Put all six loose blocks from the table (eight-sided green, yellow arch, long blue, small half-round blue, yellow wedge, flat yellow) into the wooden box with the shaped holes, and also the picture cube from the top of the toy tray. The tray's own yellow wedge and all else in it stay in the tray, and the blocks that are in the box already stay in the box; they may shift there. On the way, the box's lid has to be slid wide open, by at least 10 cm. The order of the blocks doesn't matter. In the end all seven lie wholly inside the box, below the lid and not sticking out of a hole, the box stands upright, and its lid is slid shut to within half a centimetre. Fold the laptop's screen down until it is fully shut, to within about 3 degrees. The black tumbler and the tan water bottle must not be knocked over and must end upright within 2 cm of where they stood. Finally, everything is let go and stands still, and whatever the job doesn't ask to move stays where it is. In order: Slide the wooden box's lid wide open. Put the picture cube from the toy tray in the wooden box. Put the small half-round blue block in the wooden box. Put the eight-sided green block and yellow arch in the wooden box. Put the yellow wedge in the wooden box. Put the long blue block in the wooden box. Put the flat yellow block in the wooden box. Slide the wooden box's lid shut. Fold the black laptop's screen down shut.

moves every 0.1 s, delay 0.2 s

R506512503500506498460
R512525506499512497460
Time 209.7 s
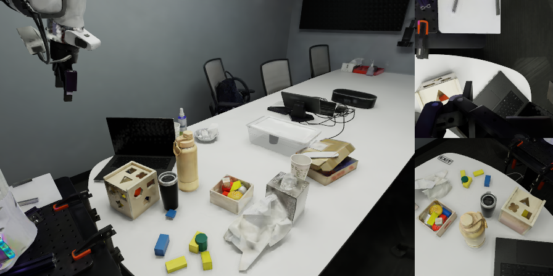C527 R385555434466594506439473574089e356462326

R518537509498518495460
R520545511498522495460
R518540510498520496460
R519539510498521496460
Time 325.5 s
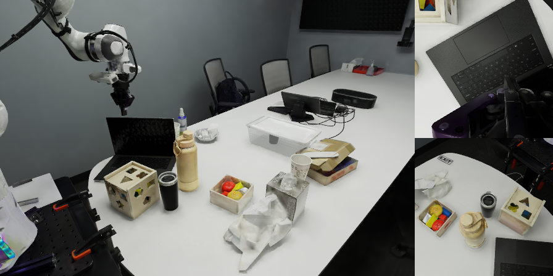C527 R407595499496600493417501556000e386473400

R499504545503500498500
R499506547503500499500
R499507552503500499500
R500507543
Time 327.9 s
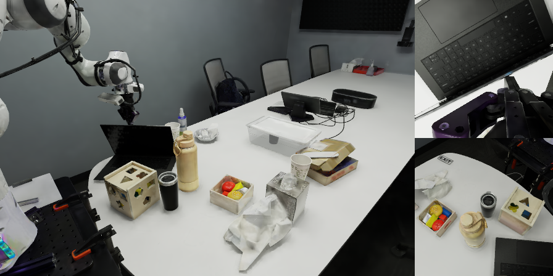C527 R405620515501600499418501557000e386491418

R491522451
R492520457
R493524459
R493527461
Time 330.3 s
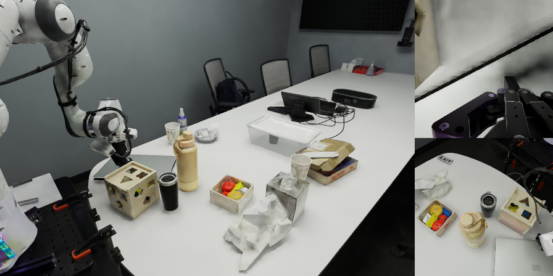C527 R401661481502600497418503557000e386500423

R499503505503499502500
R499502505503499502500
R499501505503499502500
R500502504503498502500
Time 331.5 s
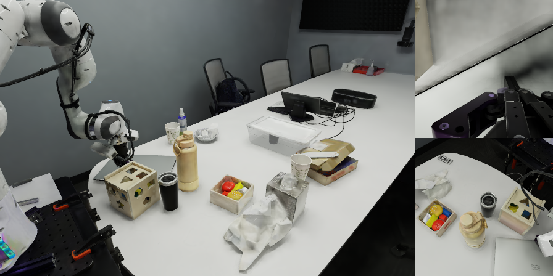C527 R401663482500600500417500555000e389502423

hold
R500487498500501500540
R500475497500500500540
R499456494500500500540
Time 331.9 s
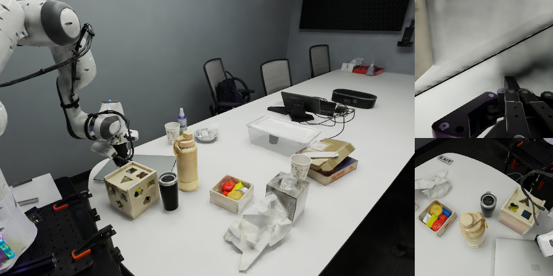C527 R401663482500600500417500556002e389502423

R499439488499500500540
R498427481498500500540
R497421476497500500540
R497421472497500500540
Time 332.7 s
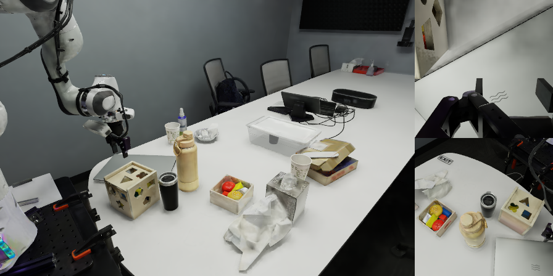C527 R401635481499600502417498556071e387481409

R500477480497499499500
R501488484497499499500
R502494486497499499500
R502495488497500499500
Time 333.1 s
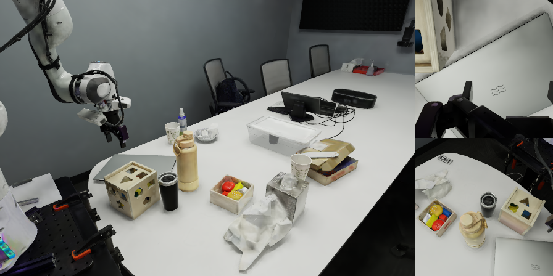C527 R400624478499600503417498556089e386473401

R502495490497500499500
R502494492
R501494495
R501496497
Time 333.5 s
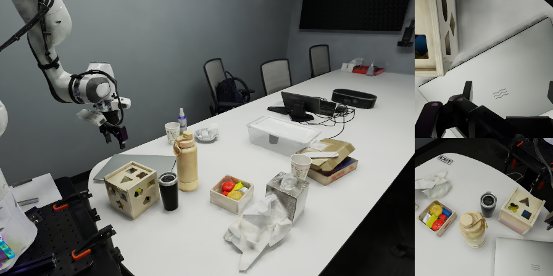C527 R400624476499600501417499556089e385473400

R500498498
hold
hold
R500502501
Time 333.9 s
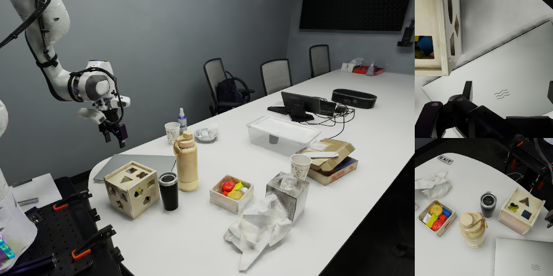C527 R401622475499600500417500555089e385472399

R500501502
R500501502
R500501502
R500501502
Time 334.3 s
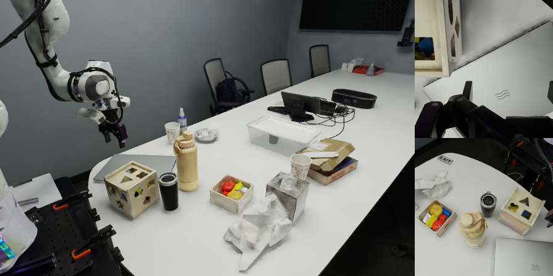C527 R401622475500600500417500556089e385471399

R500501502
R500501502
R500501502
R500501502
R500501502
R500501502
R501501502
R501501502
R500501502
R500502501
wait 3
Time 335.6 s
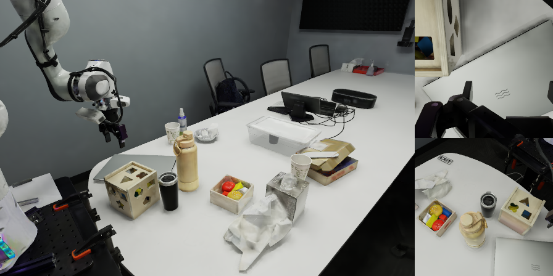C527 R401622475500600500417500556089e385472399

hold
hold
hold
hold
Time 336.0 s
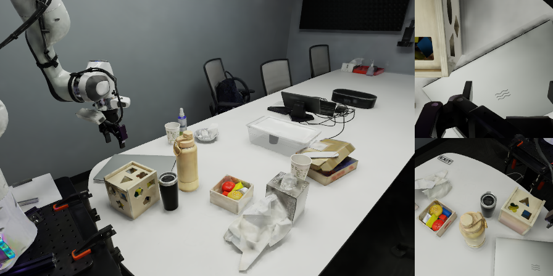C527 R401623475500600499417500556089e385472399

hold
hold
hold
hold
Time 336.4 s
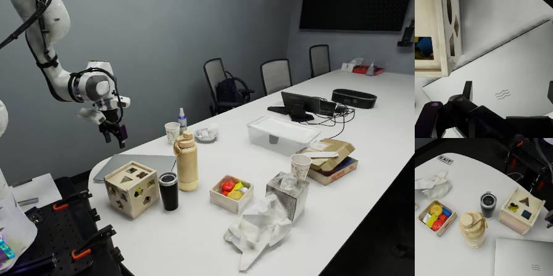C527 R401623475500600499417500556089e385472399

done
